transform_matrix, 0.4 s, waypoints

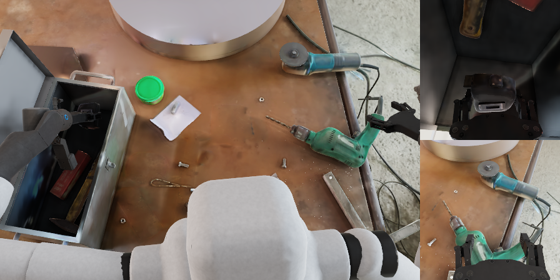R 359 -431 253, 74 31 -59, 40 -92 2, 72. L 484 386 130, 50 -17 -85, 18 98 -9, 64. Camera -38 47 1151, 37 -2 -93, -9 -100 -1
right matrix: 0.538 0.398 0.743 0.359 0.249 -0.917 0.310 -0.431 0.805 0.019 -0.593 0.253; gripper: 0.072
left matrix: -0.848 0.176 0.500 0.484 0.102 0.980 -0.172 0.386 -0.520 -0.095 -0.849 0.130; gripper: 0.064

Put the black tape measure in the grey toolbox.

left matrix: -0.866 0.214 0.451 0.456 0.166 0.975 -0.145 0.414 -0.471 -0.051 -0.881 0.047; gripper: 0.023
